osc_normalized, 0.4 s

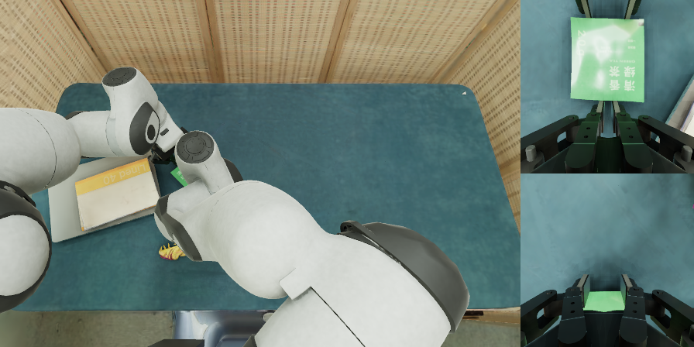R 499 150 27, 11 10 -99, -71 70 -1, 37. L 583 239 33, -10 -13 -99, -73 68 -1, 10. Camera 211 0 851, 37 0 -93, 1 -100 1

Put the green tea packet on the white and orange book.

[-0.022, -0.019, 0.234, -0.008, 0.002, 0.002, 0.14, 0.021, 0.026, 0.236, 0.004, 0.005, -0.003, 0.77]
